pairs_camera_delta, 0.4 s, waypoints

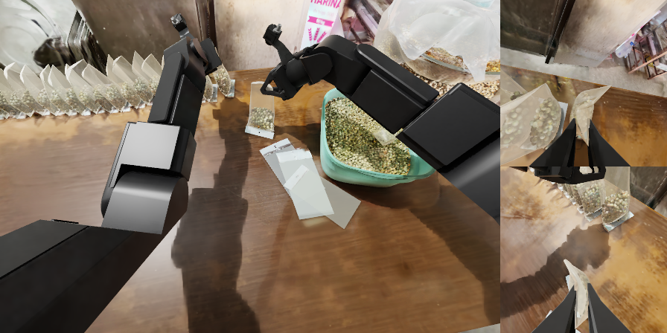R 39 -191 549, -63 9 77, 54 -67 52, 10. L -116 -290 630, 14 -34 93, 90 -35 -27, 11. Base. Camera 517, 1 -50 -87

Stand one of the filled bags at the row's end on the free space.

R: position x=+0 y=+0 z=+0 grip=-4 | L: position x=-4 y=-2 z=+0 rotation rx=+0.2 ry=-0.4 rz=-0.1 grip=-11 | base forward=+0 left=+0 turn_left=+0.0
